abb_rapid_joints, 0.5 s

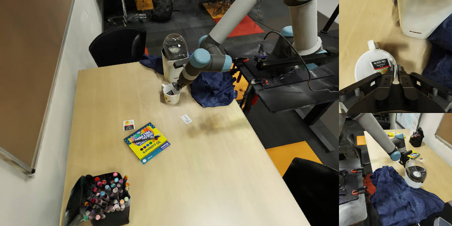R joints -182 -56 110 -157 -113 72, 615 19 86, 18 -39 -90, -96 -26 -9, 7. Camera 855 756 820, -15 -61 -78, -97 25 -1
MoveAbsJ [-182.0,-55.6,110.2,-157.0,-112.6,71.6], vmax, fine, tool0;
g_MoveTo 7.5;

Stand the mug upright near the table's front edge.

MoveAbsJ [-181.9,-59.0,109.8,-153.3,-112.6,71.7], vmax, fine, tool0;
g_MoveTo 0.0;
